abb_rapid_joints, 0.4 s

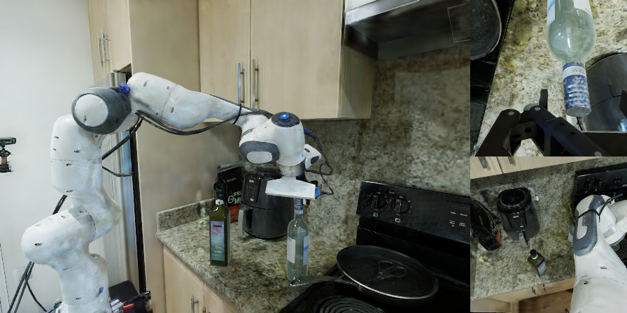R joints -52 6 21 -110 38 130 -81, 609 -260 302, 51 26 -82, -45 89 0, 75. Camera -33 -740 562, 61 78 -13, 79 -62 -1
MoveAbsJ [-52.0,5.9,21.2,-110.2,37.8,129.8,-80.6], vmax, fine, tool0;
g_MoveTo 75.1;

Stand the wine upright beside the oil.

MoveAbsJ [-49.2,11.1,21.3,-109.3,37.4,134.7,-80.5], vmax, fine, tool0;
g_MoveTo 74.5;
